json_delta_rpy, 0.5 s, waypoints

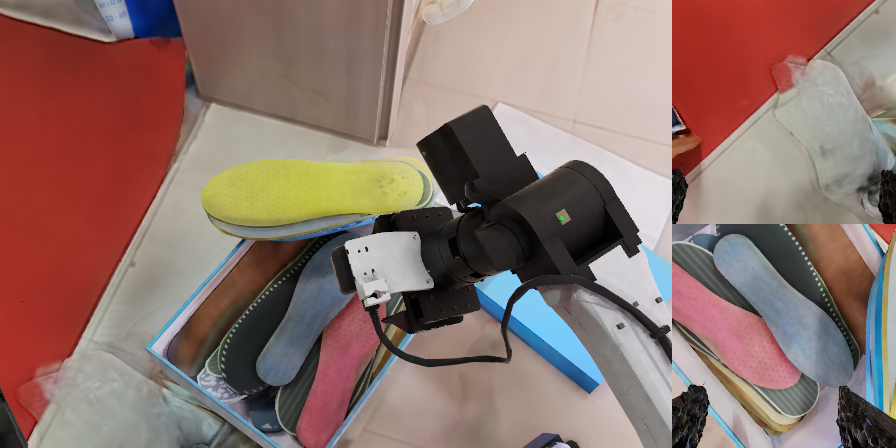R 240 -137 290, 30 42 -86, 95 -19 24, 66. L 280 282 300, 47 2 -88, 4 -100 0, 94. Camera 29 26 918, 42 -21 -88, -44 -90 1

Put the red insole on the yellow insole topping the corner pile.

{"right": {"position": {"x": -27.7, "y": 68.0, "z": -72.1}, "rotation": {"roll": -4.7, "pitch": 4.8, "yaw": 46.6}, "grip": 0.68}}
